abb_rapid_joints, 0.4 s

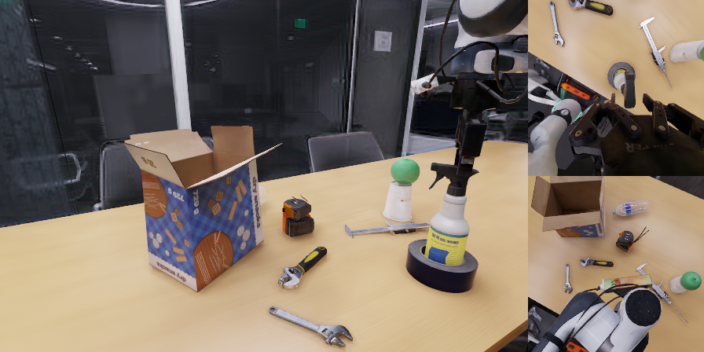R joints -2 -26 -12 -138 -8 112 132, 396 -120 241, 0 -1 -100, 62 -79 1, 64. Camera 65 438 400, 88 -37 -30, -39 -92 -2
MoveAbsJ [-2.3,-26.3,-11.9,-138.0,-8.3,112.3,132.1], vmax, fine, tool0;
g_MoveTo 64.5;

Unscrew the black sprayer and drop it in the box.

MoveAbsJ [-2.1,-26.1,-12.2,-138.1,-7.3,113.0,132.2], vmax, fine, tool0;
g_MoveTo 64.3;
